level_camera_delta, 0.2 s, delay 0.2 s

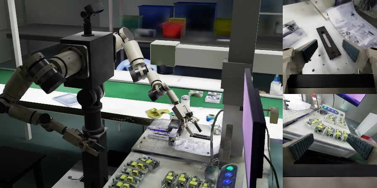R -180 756 1301, 87 38 -33, -22 -29 -93, 76. L 298 809 1607, 51 64 -57, -75 0 -66, 60. Camera 833, 0 34 94, 100 0 0

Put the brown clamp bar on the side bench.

L500504499500500500499
